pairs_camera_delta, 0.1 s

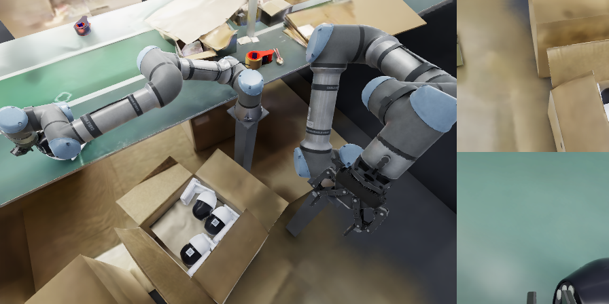R -796 -22 989, -47 25 85, 44 -76 47, 21. L 228 155 561, -37 76 54, -67 -62 42, 88. Camera 995, 0 -53 -85

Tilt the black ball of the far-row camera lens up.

R: position x=+9 y=-26 z=-6 rotation rx=-0.2 ry=-0.1 rz=+0.0 grip=+1
